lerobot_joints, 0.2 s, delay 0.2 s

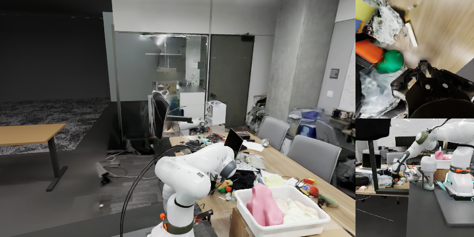R joints 30 87 26 -65 -28 154 -48, 433 578 19, -7 25 -97, -97 -26 1, 25. Camera -202 -659 1029, 26 92 -28, 96 -27 0
{"j1.pos": 30.2, "j2.pos": 86.8, "j3.pos": 26.0, "j4.pos": -65.3, "j5.pos": -28.2, "j6.pos": 154.3, "j7.pos": -48.0, "grip.pos": 29}

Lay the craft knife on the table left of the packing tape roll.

{"j1.pos": 28.7, "j2.pos": 78.3, "j3.pos": 22.7, "j4.pos": -80.7, "j5.pos": -28.7, "j6.pos": 162.3, "j7.pos": -41.4, "grip.pos": 0}
